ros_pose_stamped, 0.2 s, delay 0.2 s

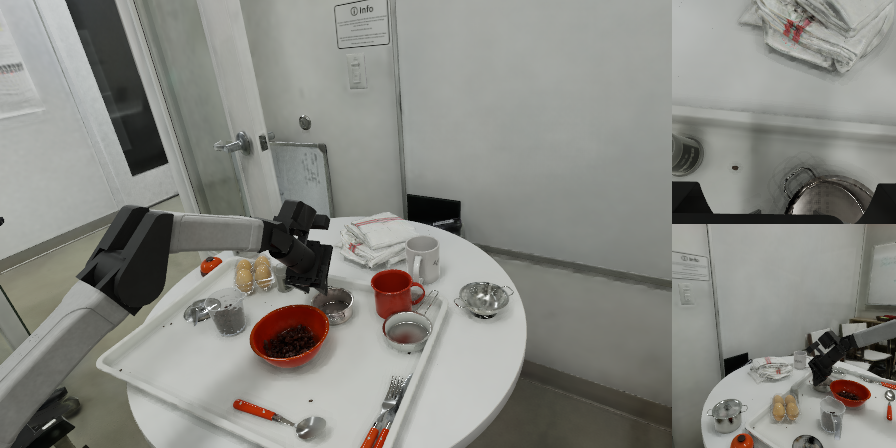R 630 -9 57, 63 11 -77, 18 -98 1, 44. Camera 72 -517 592, 72 54 -44, 54 -83 -14
pose: {position: {x: 0.6303, y: -0.0094, z: 0.0572}, orientation: {x: -0.936, y: -0.089, z: -0.339, w: 0.026}}
gripper: {position: 0.0441}

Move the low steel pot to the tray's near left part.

pose: {position: {x: 0.6250, y: -0.0088, z: 0.0406}, orientation: {x: -0.941, y: -0.090, z: -0.325, w: 0.028}}
gripper: {position: 0.0456}
